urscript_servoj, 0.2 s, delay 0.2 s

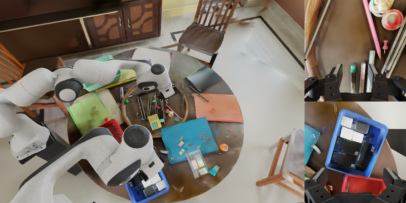R joints 1 -40 -1 -153 0 113 45, 332 -305 317, 0 0 -100, -100 -2 0, 85. L joints -13 68 -21 -52 27 133 30, 777 -42 66, 26 -9 -96, -91 32 -27, 40. Camera 242 -466 1122, 35 38 -86, 74 -67 0
servoj([0.0167, -0.7043, -0.0096, -2.6747, -0.0061, 1.9677, 0.7775]) # right
rq_move(0) # right
servoj([-0.2330, 1.1947, -0.3579, -0.9144, 0.4632, 2.3209, 0.5224]) # left
rq_move(135) # left

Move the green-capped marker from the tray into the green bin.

servoj([-0.2581, 1.3178, -0.3650, -0.6783, 0.4500, 2.2356, 0.5758]) # left
